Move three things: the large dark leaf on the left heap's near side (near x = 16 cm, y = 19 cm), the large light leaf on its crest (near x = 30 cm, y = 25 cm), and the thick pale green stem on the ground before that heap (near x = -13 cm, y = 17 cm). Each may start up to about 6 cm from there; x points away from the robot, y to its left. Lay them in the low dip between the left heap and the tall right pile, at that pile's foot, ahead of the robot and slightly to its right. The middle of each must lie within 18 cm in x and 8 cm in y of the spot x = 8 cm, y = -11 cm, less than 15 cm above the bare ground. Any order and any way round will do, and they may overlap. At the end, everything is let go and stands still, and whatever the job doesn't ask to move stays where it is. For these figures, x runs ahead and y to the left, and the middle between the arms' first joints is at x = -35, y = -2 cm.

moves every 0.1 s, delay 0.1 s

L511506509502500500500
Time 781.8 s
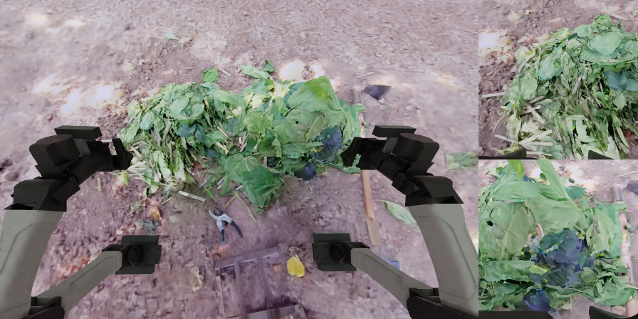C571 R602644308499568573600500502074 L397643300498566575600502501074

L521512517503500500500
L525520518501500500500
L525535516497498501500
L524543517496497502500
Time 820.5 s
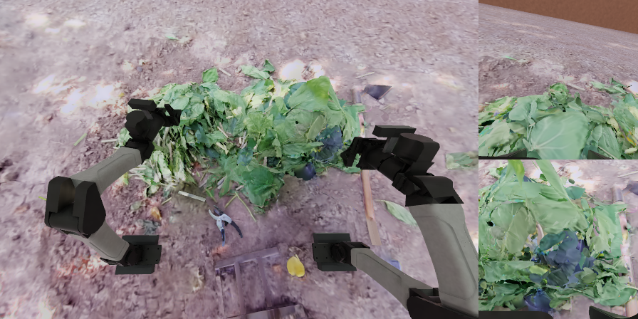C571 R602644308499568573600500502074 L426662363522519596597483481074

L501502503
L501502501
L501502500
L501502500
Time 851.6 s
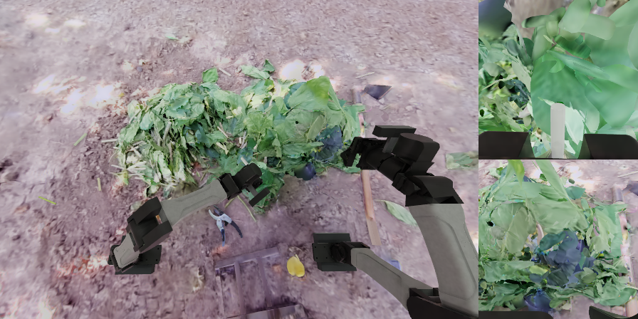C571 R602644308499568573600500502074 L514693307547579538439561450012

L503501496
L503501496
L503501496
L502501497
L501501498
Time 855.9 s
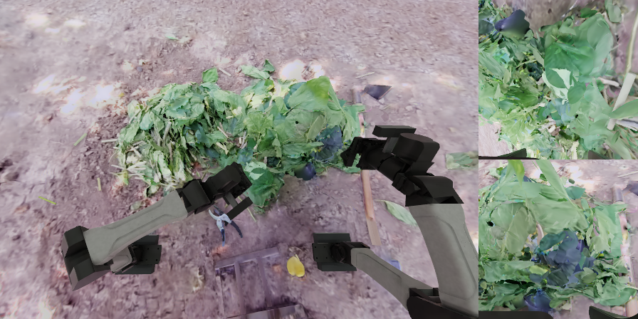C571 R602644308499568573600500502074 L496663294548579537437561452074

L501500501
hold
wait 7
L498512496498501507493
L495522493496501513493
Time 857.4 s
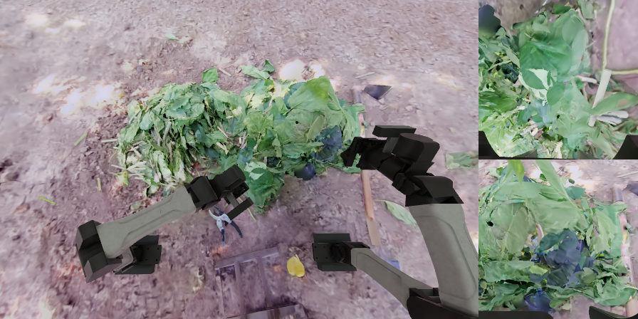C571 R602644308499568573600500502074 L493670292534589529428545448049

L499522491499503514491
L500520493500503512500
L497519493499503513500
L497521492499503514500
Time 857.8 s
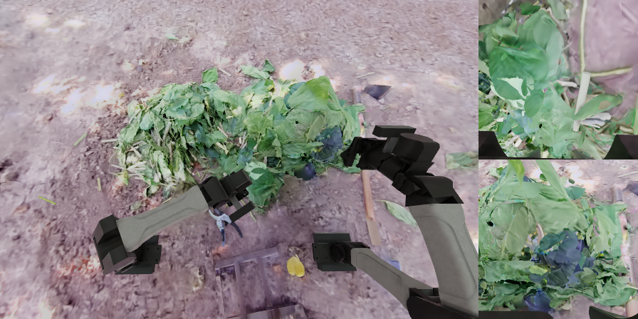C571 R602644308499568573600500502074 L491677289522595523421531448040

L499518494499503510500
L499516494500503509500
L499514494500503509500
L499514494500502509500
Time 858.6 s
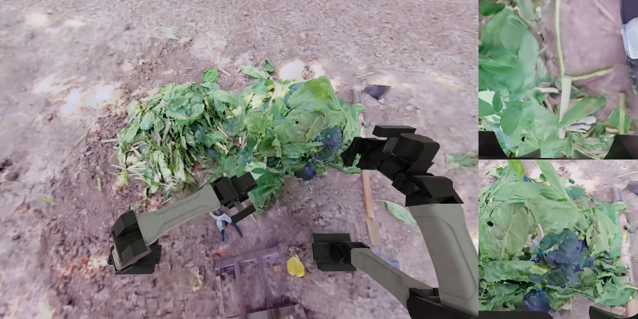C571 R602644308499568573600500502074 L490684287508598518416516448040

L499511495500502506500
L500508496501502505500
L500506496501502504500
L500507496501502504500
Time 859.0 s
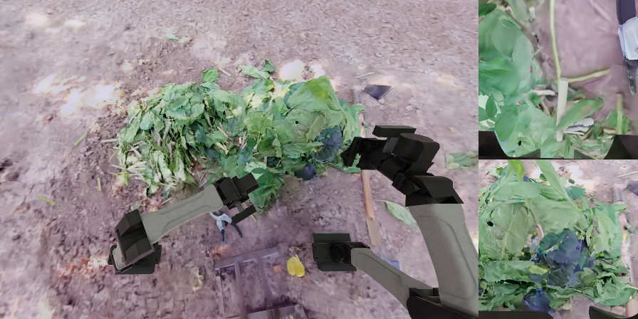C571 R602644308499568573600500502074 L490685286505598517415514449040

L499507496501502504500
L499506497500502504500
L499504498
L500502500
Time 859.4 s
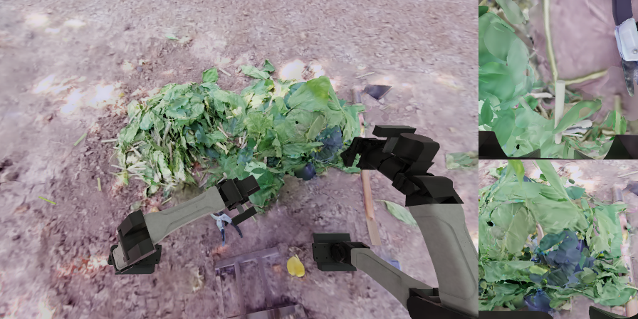C571 R602644308499568573600500502074 L490686285502598517414511450040

hold
hold
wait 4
L500512502499500499500
L501523504497501498500
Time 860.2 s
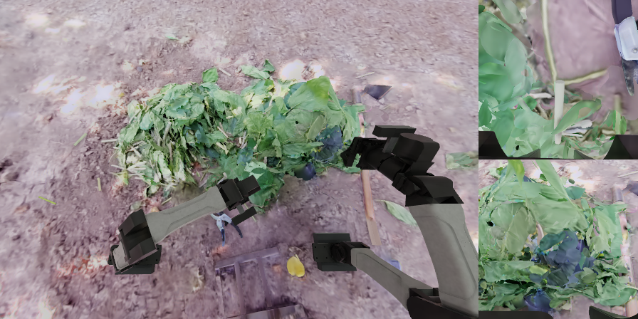C571 R602644308499568573600500502074 L490687286502598518414511450040

L499533504495502499500
L492541500492502502500
L489538499492501503500
L489532500494500502500
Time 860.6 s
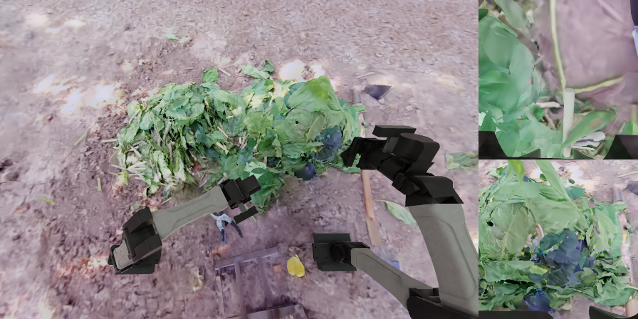C571 R602644308499568573600500502074 L493693287506598517413513453040

L490526500495500501500
L490521499495499501500
L489521499495499502500
L490521499496499502500
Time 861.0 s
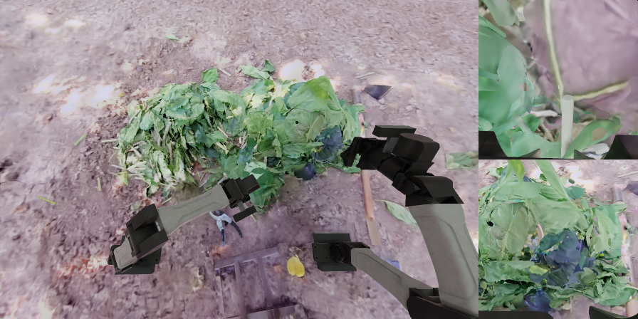C571 R602644308499568573600500502074 L493698288506599516412513453040

L490521499496499502500
L489521499496499502500
L489521499496499502500
L489521499496498502500
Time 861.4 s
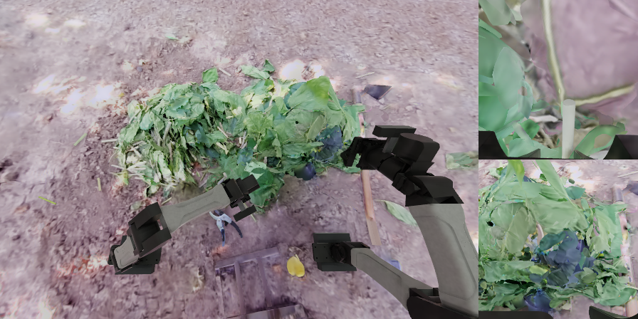C571 R602644308499568573600500502074 L493700288506599516412513454040

L488519498496498502500
L488516498496498502500
L488514498496498502500
L489512498497498502500
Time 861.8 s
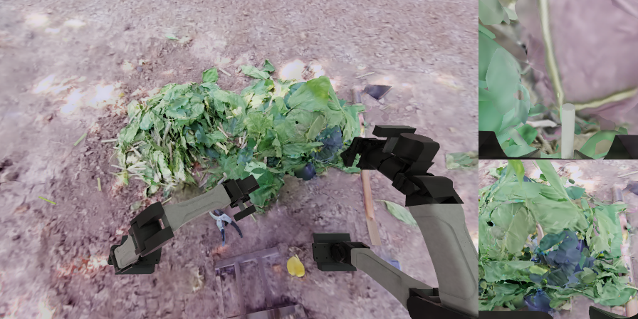C571 R602644308499568573600500502074 L493702288506599515412512454040

L489512498497498502500
L489512498496498502500
L490510499497498501500
L494506499
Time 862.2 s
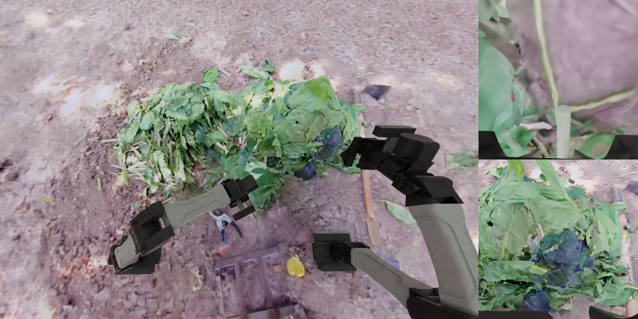C571 R602644308499568573600500502074 L492704288505599514412511453040

L497503499
L498502499
L498502499
L498502499
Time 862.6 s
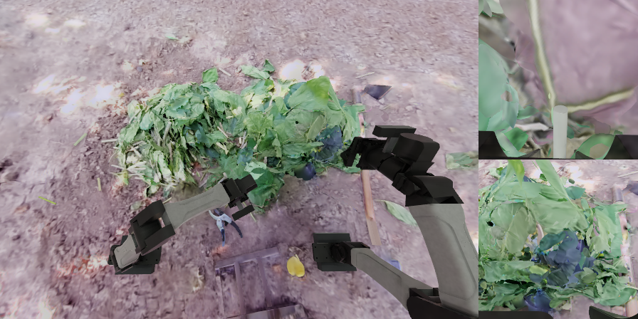C571 R602644308499568573600500502074 L491705288505599513413510453040

L498502499
L498502499
L498502499
L498502499
L498502499
L498502499
L498502499499500500493
L498502499499500500493
L497502498499500501487
L494502497498500502487
L495502497498500502487
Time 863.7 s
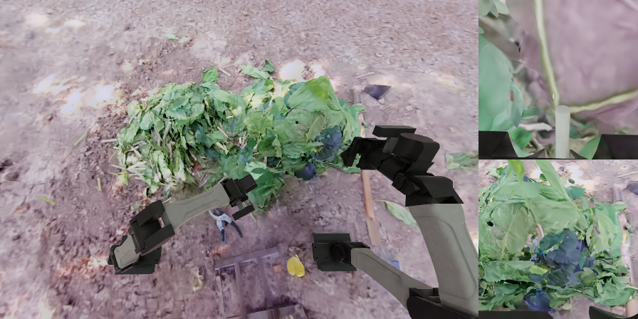C571 R602644308499568573600500502074 L491705288506599513413511453022

L499499500500500501491
L504496503502500499490
L505496503502500499492
L505496502502500499495
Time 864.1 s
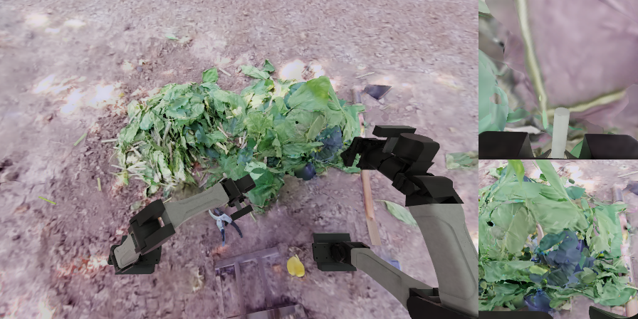C571 R602644308499568573600500502074 L489706287503599511413508452012

L505496502502500499495
L505496502
L505496502
L505497502
L504497502
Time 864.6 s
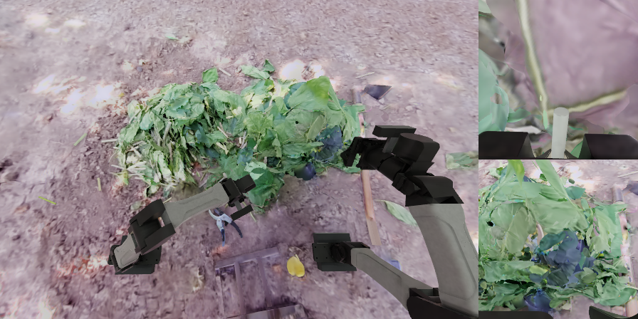C571 R602644308499568573600500502074 L489706287503599511413508452012

L503497502
L502497502
L502497502
L501498502
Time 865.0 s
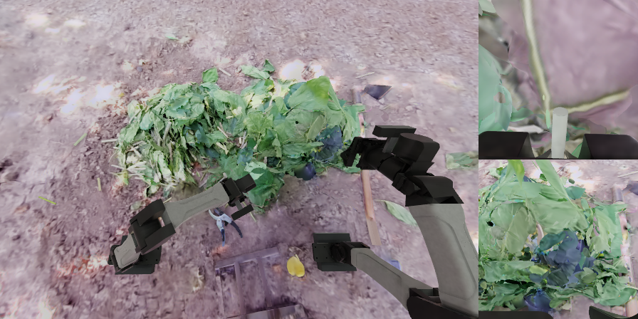C571 R602644308499568573600500502074 L490706288504599511413509452012

L501498502
hold
hold
hold
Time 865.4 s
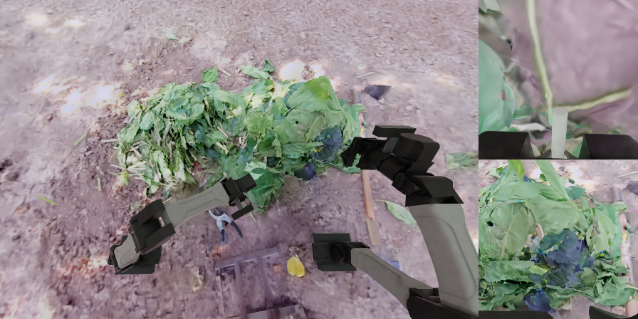C571 R602644308499568573600500502074 L490705288504599512413510452012

hold
L501482500500500498490
L502464501502499496490
L504448503503499493490
L507434506504498491490
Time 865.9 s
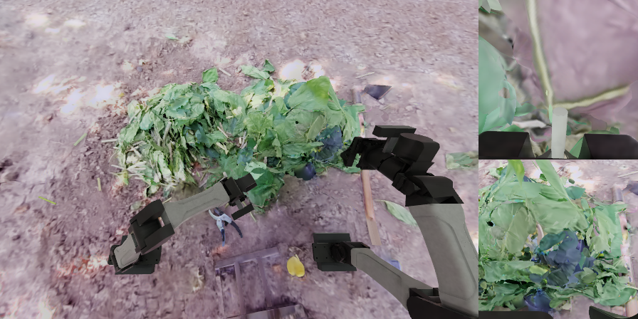C571 R602644308499568573600500502074 L489702288503599512413508451012

L516431515507497486490
L522436521509497483490
L521453527509495481490
L521467533510494480490
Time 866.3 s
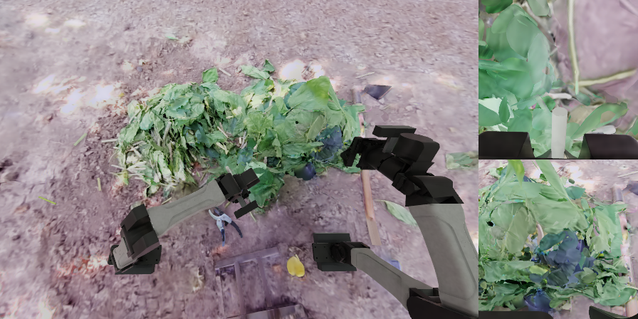C571 R602644308499568573600500502074 L496687292514597519416522451012

L511477526506495485490
L510482525505495486490
L516484528506496485490
L516487525505496486490
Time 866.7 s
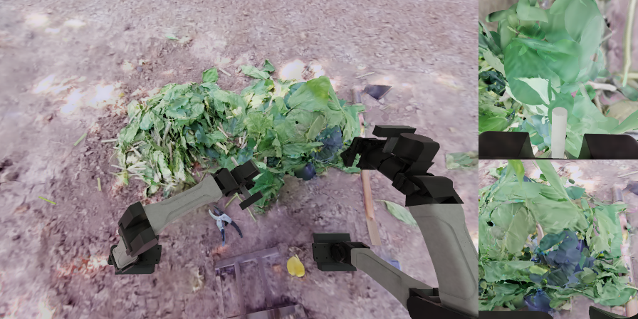C571 R602644308499568573600500502074 L503682303530590531424542450012

L515493527504496487490
L519499531505496485490
L517504527504497488490
L515508527503496488490
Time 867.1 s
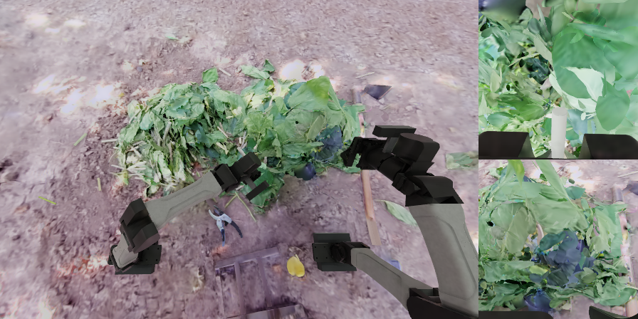C571 R602644308499568573600500502074 L510678313543580542435560453012

L519506529504496486490
L515504524503497488490
L510509519501498492490
L510514517500499493490
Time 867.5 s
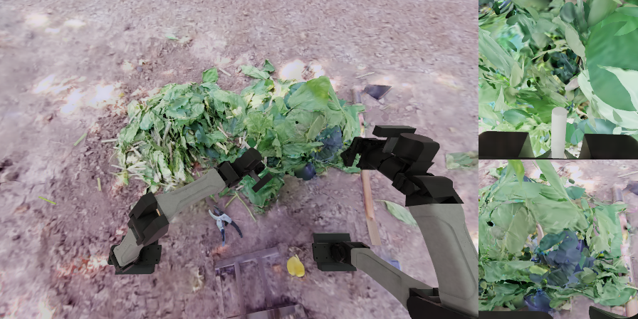C571 R602644308499568573600500502074 L516680322551570550446571455012

L509521514499500495490
L504527508
L501523504
L500519503
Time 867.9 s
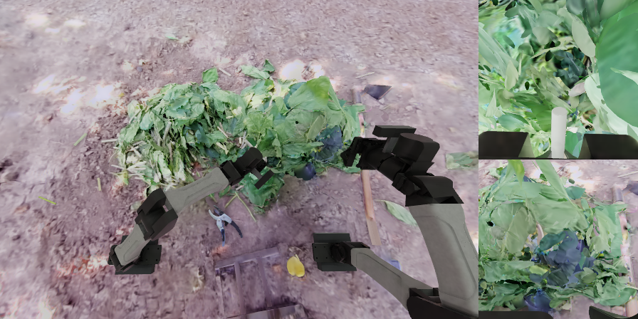C571 R602644308499568573600500502074 L518685326553567552450574455012

L500516502
L499514501
L497518500
L496520500497501501490
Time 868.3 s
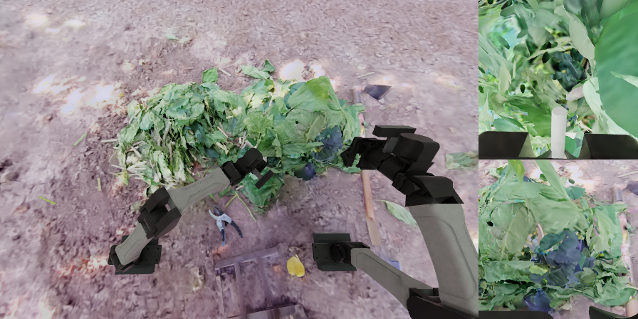C571 R602644308499568573600500502074 L519687327554566553451575456012

L495521499497501501490
L495523498497501501490
L494525498496501502490
L492529496495501503490
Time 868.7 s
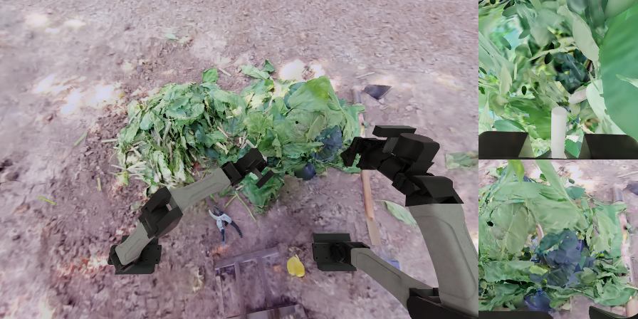C571 R602644308499568573600500502074 L520687328555564554453577457012

L492528496495501503490
L492524496496501503490
L492520496496502502490
L492519496496502502490
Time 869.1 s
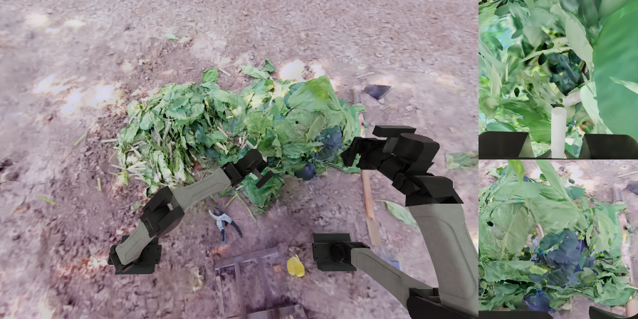C571 R602644308499568573600500502074 L520690327555564553453577457012

L492519496496502503490
L493517497496501502490
L494513498497501502490
L496510499
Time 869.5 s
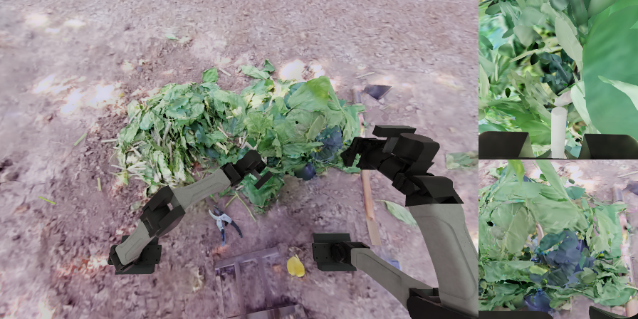C571 R602644308499568573600500502074 L519693327554566552452575455012

L498506499
L499504499
L500503498
L500502499
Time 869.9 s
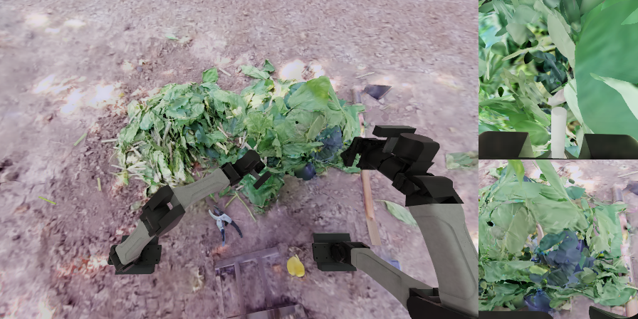C571 R602644308499568573600500502074 L518694327554567551451574454012

hold
hold
hold
hold
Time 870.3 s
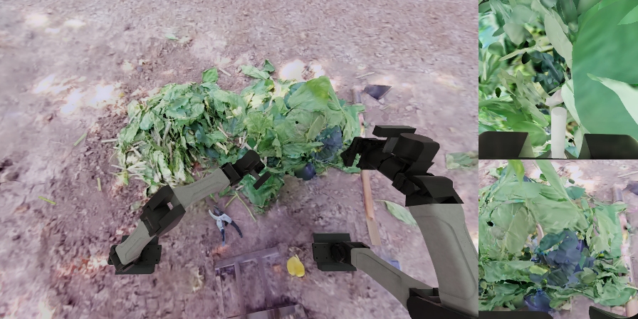C571 R602644308499568573600500502074 L518695327554567551451574454012

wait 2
L501502500
L501505500
L501508500
L501505500
L501502500
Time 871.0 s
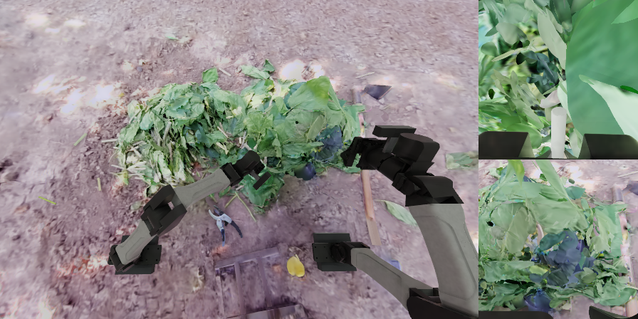C571 R602644308499568573600500502074 L518697326554568550450574454012

hold
hold
hold
L501499500501500499516
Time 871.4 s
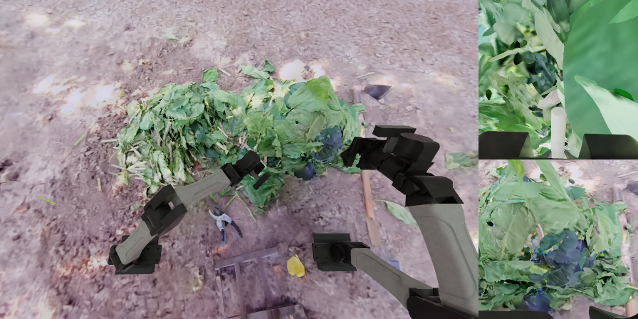C571 R602644308499568573600500502074 L518697326554568550450574454012

L500500500500500499516
L500500499500500500514
hold
hold
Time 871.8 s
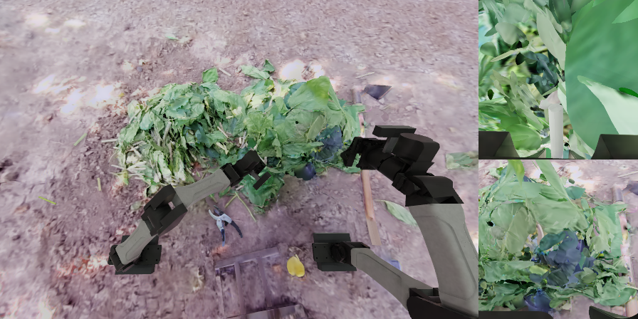C571 R602644308499568573600500502074 L518697327554567551451574454027

hold
hold
hold
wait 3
L498488498500500500514
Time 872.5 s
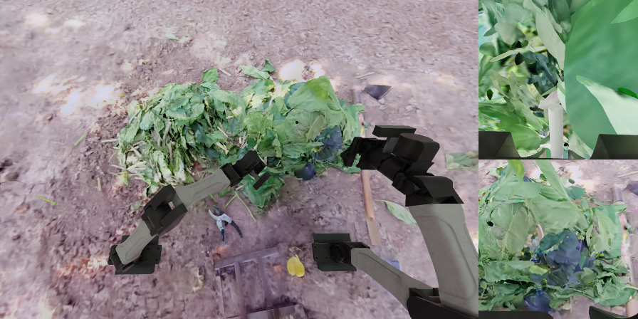C571 R602644308499568573600500502074 L518697327554567551451574454026

L496476496500500500514
L494465495500500500507
L492458494
L490448491502500496500
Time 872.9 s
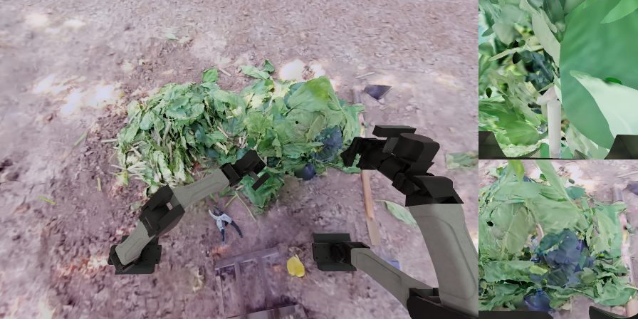C571 R602644308499568573600500502074 L516695324551571548447570452041

L488440488503500495500
L483438483503500494500
L479440480504499494500
L474445476503499494500
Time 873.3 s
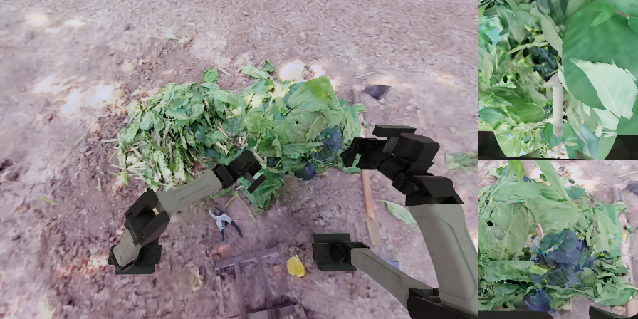C571 R602644308499568573600500502074 L510686320551571548447570452041

L474448474503499495500
L474448472503500495500
L474447471504500494500
L472448471504499495500
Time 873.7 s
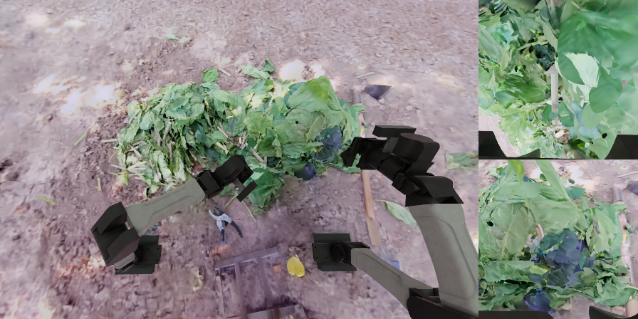C571 R602644308499568573600500502074 L500675310552571548447571453041

L471451471503499495500
L481462482503498496500
L491472493503498496500
L498482499503498497500
